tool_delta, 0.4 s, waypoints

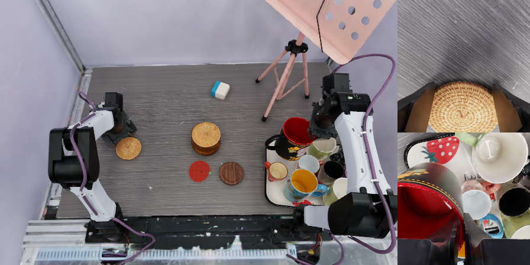R 345 754 421, 13 93 35, 95 -2 -32, 6. L -326 934 519, -26 91 32, 77 0 64, 70. Camera 951, -2 86 50, 100 2 0

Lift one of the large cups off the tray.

R526496476501507502494 L431504476502494496499
